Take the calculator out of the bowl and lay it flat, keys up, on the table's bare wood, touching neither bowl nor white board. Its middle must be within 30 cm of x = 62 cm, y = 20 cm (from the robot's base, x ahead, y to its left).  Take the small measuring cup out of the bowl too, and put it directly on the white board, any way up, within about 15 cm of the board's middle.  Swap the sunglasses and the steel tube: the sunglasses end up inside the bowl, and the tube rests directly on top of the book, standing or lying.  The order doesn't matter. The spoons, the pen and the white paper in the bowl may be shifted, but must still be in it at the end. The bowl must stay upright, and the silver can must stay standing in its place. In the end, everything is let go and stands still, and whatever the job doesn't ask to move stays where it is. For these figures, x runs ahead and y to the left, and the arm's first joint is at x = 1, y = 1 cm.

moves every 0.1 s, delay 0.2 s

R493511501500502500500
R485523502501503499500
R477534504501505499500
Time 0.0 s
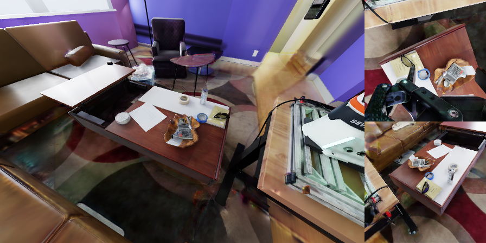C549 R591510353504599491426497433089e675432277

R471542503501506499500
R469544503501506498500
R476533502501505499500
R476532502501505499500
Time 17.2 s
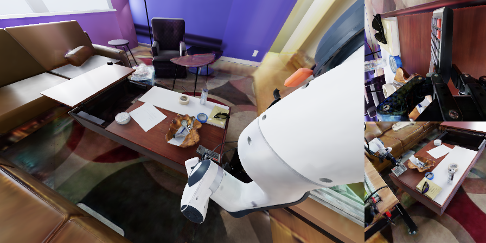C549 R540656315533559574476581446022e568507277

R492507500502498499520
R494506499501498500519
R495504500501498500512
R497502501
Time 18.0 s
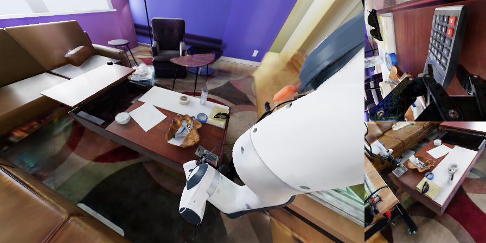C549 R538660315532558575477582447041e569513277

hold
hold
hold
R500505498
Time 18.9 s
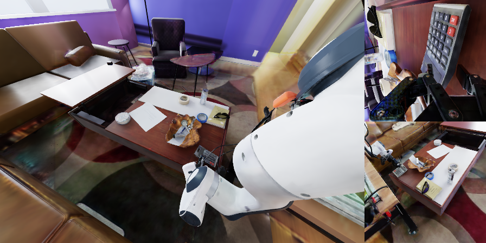C549 R537661314531557576478582448041e570517275

R496504481
R497503484
R498503486
R499503488
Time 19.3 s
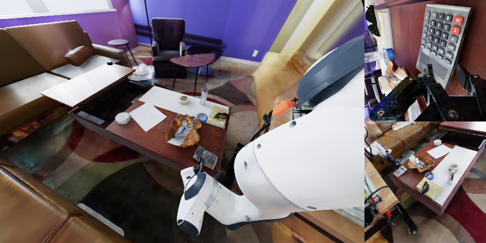C549 R534662309530556577478583448041e571519274

R499503488
R499504488
R500504490
R502504492
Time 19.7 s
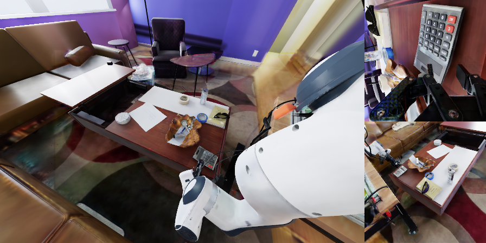C549 R533662307530556577478583448041e571520274

R503504495
R503503496
R503503496
R503502496
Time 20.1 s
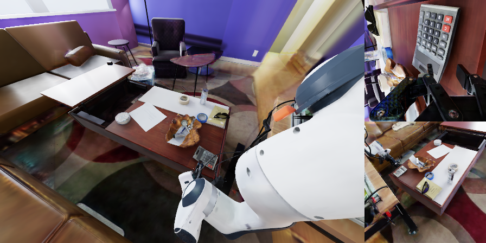C549 R533662306530556577478583448041e572521273

R503502497
R502502498
hold
hold
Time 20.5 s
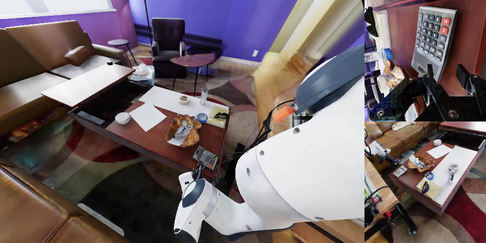C549 R533662305531557576478582448041e572521273

hold
hold
hold
R500486500496498500500
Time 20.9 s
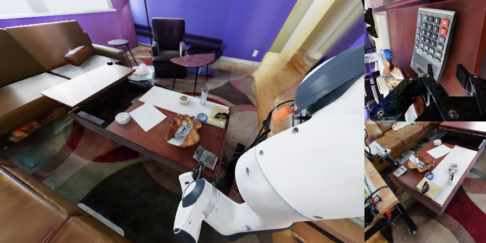C549 R534663305532557576478582447041e572521274

R500472499492494500500
R497453503486490500500
R496436508481486501500
R495437519478484500500
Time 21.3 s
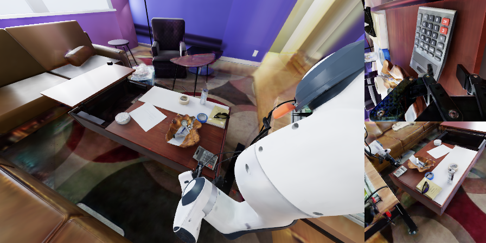C549 R532660304529561574480579442041e570514275

R496443529476484500500
R497459537477484499500
R497473540477485499500
R501483532482487499500
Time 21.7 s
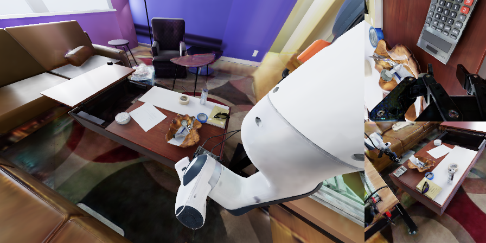C549 R523647311518575563490565425041e567495282

R497489530482488500504
R493491528482487500500
R492491523484488500505
R489491526483487501500
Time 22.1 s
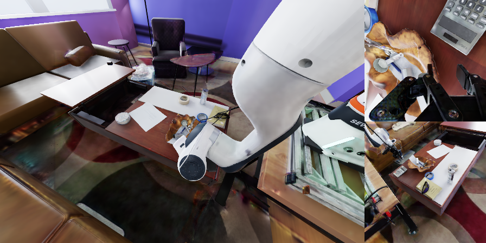C549 R519645323512585551499551414046e565486295

R486491528482486501500
R489491523483488501500
R487492524482487501500
R483492524482486501500
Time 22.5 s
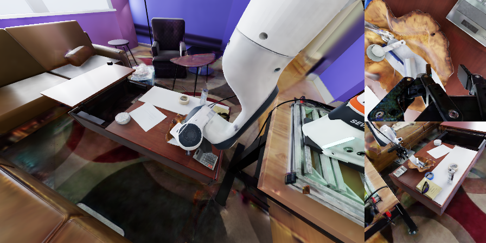C549 R514645334507592538509538408046e564484309

R482493520483487502500
R480494522483488502500
R480495520483489502500
R480498516484489502500
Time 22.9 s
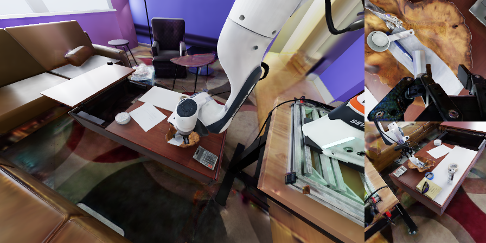C549 R508643344504597524521523405046e567484326

R485501510488492502500
R489504506490493501505
R491506501491494500505
R492505499492494500500
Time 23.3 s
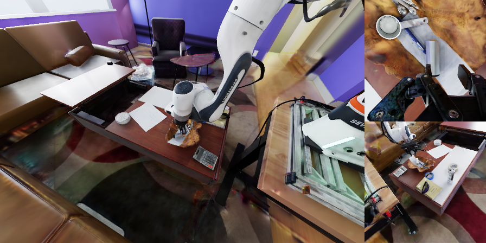C549 R503641353501599512528511405047e572486341

R492504499493495500500
R494504500494495500500
R495503499495496500500
R496503498495496500500
